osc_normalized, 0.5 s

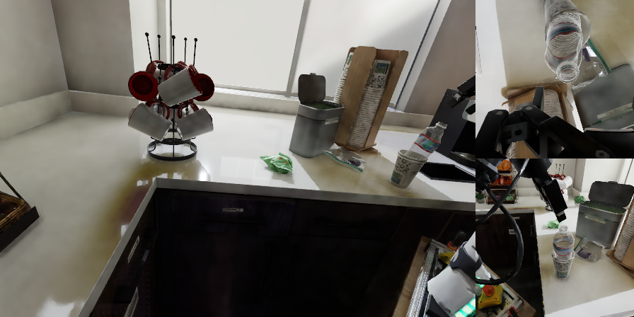R 178 -338 300, 47 -10 -88, 52 84 18, 88. Camera 176 652 389, 60 -68 -43, -71 -70 11

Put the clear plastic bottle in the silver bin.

[-0.006, -0.005, -0.001, -0.005, -0.002, 0.001, -1.00]
